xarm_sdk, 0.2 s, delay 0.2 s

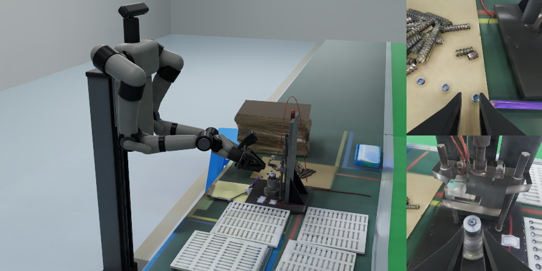R 561 -2 134, 91 19 -37, 21 -98 1, 19. L 507 177 37, 87 -8 -49, -8 -100 1, 18. Base. Camera 910 -1656 868, -31 88 -34, 94 34 0
right.set_servo_cartesian([560.7, -2.1, 134.0, 178.6, -68.2, 13.5])
right.set_gripper_position(180)
left.set_servo_cartesian([507.3, 177.5, 37.2, 179.2, -60.7, -4.1])
left.set_gripper_position(172)
base.move(0.0, 0.0, 0.0)

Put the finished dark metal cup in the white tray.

right.set_servo_cartesian([560.9, -2.2, 134.2, 178.6, -68.2, 13.5])
right.set_gripper_position(193)
left.set_servo_cartesian([502.1, 175.7, 20.1, 178.8, -59.9, -4.0])
left.set_gripper_position(189)
